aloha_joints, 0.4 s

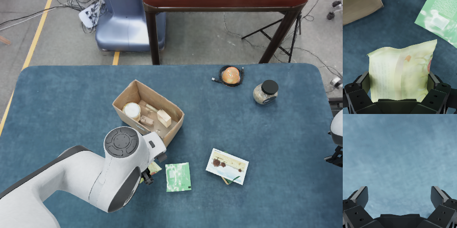R joints -15 -1 -17 -134 0 133 34, 424 -521 200, 1 0 -100, -93 37 0, 85. L joints -15 -5 -10 -155 -1 151 -13, 367 81 114, 1 1 -100, -83 -56 -1, 74. Camera 247 -25 866, 39 1 -92, 1 -100 0
[-0.263, -0.085, -0.179, -2.712, -0.015, 2.628, -0.232, 0.87, -0.269, -0.016, -0.300, -2.341, -0.003, 2.327, 0.601, 1.00]

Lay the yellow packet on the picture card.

[-0.328, -0.014, -0.247, -2.626, 0.000, 2.614, -0.191, 0.87, -0.269, -0.016, -0.300, -2.341, -0.003, 2.327, 0.601, 1.00]
